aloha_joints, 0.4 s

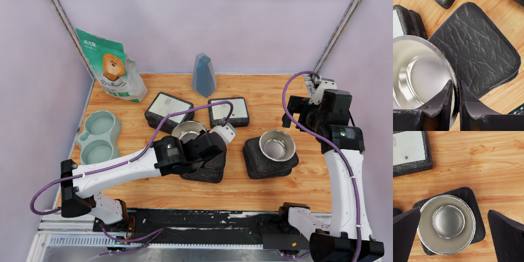R joints -5 61 73 -51 -5 5, 287 -316 281, 79 1 -62, -7 -99 -11, 85. L joints -71 85 84 -51 -32 -7, 196 1 242, 67 -32 -67, -66 -67 -34, 8. Camera -156 6 947, 51 2 -86, 2 -100 -1
[-1.246, 1.481, 1.473, -0.893, -0.565, -0.123, 0.10, -0.086, 1.060, 1.282, -0.890, -0.080, 0.083, 1.00]

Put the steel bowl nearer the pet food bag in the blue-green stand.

[-1.136, 1.261, 1.292, -0.894, -0.484, -0.015, 0.00, -0.086, 1.060, 1.282, -0.890, -0.080, 0.083, 1.00]
